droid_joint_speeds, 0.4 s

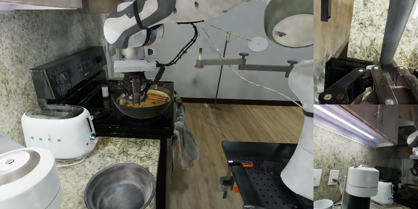R joints 44 47 -77 -106 46 110 33, 576 -207 189, -3 0 -100, 99 13 -3, 19. Camera 462 489 491, 4 -91 -41, -100 -5 0

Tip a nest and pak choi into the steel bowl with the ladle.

[0.39, -0.01, -0.08, -0.17, 0.00, 0.07, 0.05, 1.00]
